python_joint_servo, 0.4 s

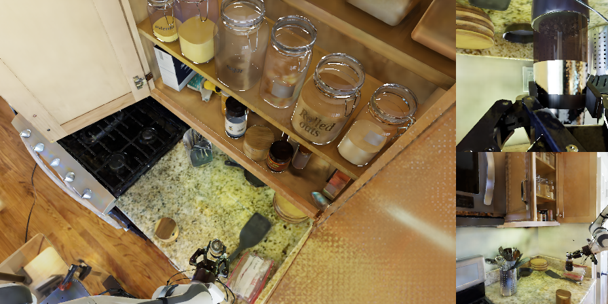R joints -49 16 15 -129 99 131 -143, 588 -226 226, 83 36 -42, -40 92 -1, 53. Camera 463 -385 1361, 34 31 -89, 68 -73 1
arm.servo_j([-0.864, 0.281, 0.259, -2.257, 1.729, 2.284, -2.492])
arm.gripper.move(0.053)

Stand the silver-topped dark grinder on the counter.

arm.servo_j([-0.860, 0.409, 0.250, -2.266, 1.799, 2.286, -2.650])
arm.gripper.move(0.012)
